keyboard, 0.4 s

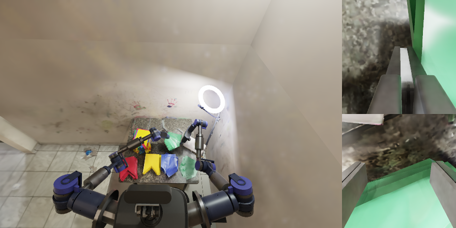R 133 1250 661, -33 94 -9, -38 -23 -90, 51. L -37 1253 706, 31 91 29, 92 -21 -31, 0. Camera 1356, 1 78 63, 100 -2 0

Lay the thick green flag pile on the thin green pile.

R> d15 r4 s10 l1 x1 L> d15 r4 s10 e1
